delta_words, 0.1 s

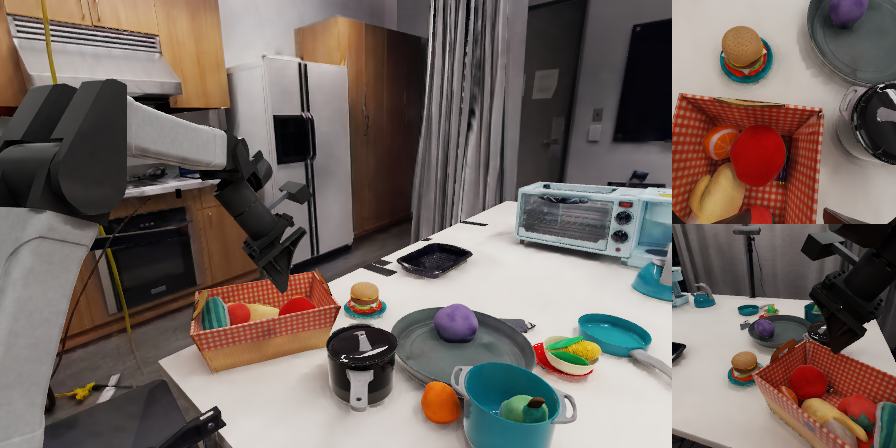R -122 269 600, 49 85 20, 44 -5 -90, 61. Camera 423, -1 26 96, 100 4 0

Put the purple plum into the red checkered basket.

R right 39 up 19 near 6 tipaway 4 ccw 2 tipright 4 close 1
